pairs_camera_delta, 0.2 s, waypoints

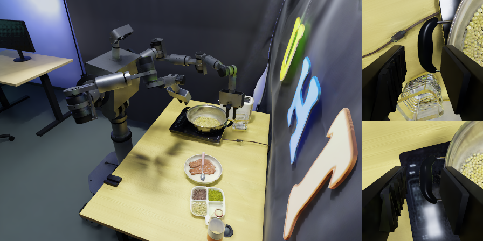R 19 -127 1504, 27 37 89, 83 38 -41, 33. L 312 -27 1376, 7 88 47, -82 -22 53, 34. Camera 939, 0 -83 -56

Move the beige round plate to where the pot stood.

R: position x=+0 y=-11 z=-8 rotation rx=-0.4 ry=+0.2 rz=-0.4 grip=-1 | L: position x=+0 y=-8 z=-6 rotation rx=-0.2 ry=+0.5 rz=+0.4 grip=-1
